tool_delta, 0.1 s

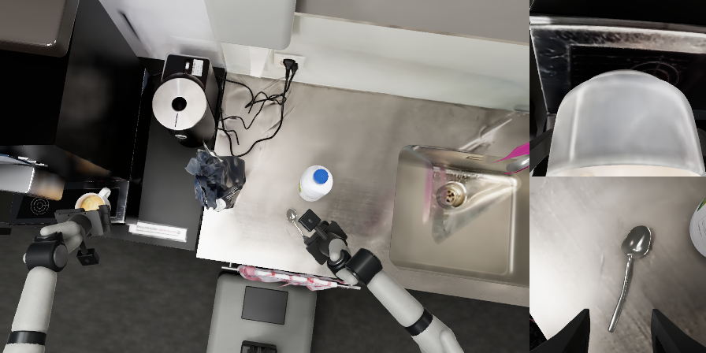R 125 1150 32, -40 87 30, 70 7 71, 35. L -452 1097 89, -6 89 45, -99 0 -12, 79. Camera 1465, 0 99 16, 100 0 0

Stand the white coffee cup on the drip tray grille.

R498500512496493505501 L496509508500500500481
